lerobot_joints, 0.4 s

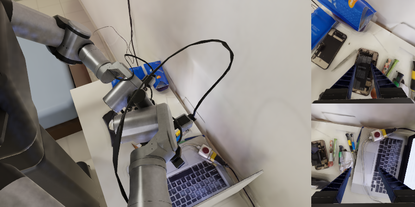R joints -50 -63 59 -122 -47 74 -28, 366 -193 106, 37 6 -93, 17 -99 0, 83. L joints -55 14 -66 -82 21 96 -19, 390 53 31, 40 29 -87, 57 -82 -1, 46. Camera 200 -414 761, 26 52 -81, 90 -44 0
{"right_j1.pos": -49.9, "right_j2.pos": -63.0, "right_j3.pos": 58.9, "right_j4.pos": -121.6, "right_j5.pos": -47.0, "right_j6.pos": 73.7, "right_j7.pos": -28.1, "right_grip.pos": 80, "left_j1.pos": -55.5, "left_j2.pos": 14.3, "left_j3.pos": -65.9, "left_j4.pos": -81.5, "left_j5.pos": 20.9, "left_j6.pos": 96.2, "left_j7.pos": -19.4, "left_grip.pos": 45}

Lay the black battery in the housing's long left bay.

{"right_j1.pos": -49.9, "right_j2.pos": -63.1, "right_j3.pos": 58.9, "right_j4.pos": -121.7, "right_j5.pos": -47.1, "right_j6.pos": 73.6, "right_j7.pos": -28.1, "right_grip.pos": 81, "left_j1.pos": -55.4, "left_j2.pos": 14.7, "left_j3.pos": -66.0, "left_j4.pos": -81.5, "left_j5.pos": 20.8, "left_j6.pos": 96.1, "left_j7.pos": -19.3, "left_grip.pos": 29}
